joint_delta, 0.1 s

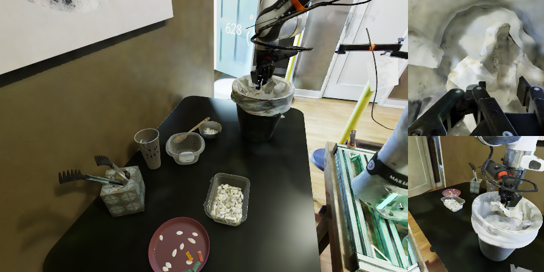R joints -14 8 -22 -125 3 132 -8, 443 -318 267, -2 0 -100, 50 87 -1, 40. Camera 352 564 655, 32 -72 -61, -93 -38 -3

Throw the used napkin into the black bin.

R498506500488510524493461
